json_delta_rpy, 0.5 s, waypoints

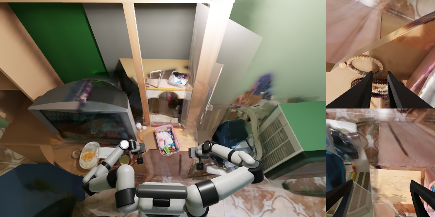R 324 -216 119, 15 1 -99, -1 100 1, 79. L 371 198 20, 13 3 -99, -28 96 -1, 21. Camera -108 -20 1325, 56 4 -83, 4 -100 -1

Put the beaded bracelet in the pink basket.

{"right": {"position": {"x": -0.2, "y": 0.2, "z": -0.1}, "grip": 0.89}, "left": {"position": {"x": -2.5, "y": 0.7, "z": -8.1}, "rotation": {"roll": -0.1, "pitch": 0.6, "yaw": -0.7}, "grip": 0.24}}
